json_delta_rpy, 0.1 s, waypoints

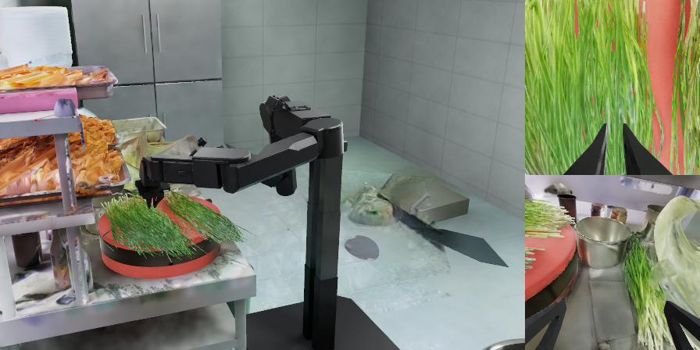R 465 -301 183, 95 -6 -30, -2 -99 15, 99. L 673 46 194, 4 -34 -94, -99 -12 0, 16. Base. Camera 920 1736 909, -34 -88 -34, -93 36 0

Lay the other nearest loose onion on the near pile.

{"right": {"position": {"x": 0.5, "y": -0.2, "z": 0.0}, "rotation": {"roll": 0.0, "pitch": 0.7, "yaw": -0.3}}, "left": {"position": {"x": -4.9, "y": 0.6, "z": -19.5}, "rotation": {"roll": 0.3, "pitch": 0.3, "yaw": -0.5}, "grip": 0.17}, "base": {"forward": -0.3, "left": 0.1, "turn_left": 0.0}}
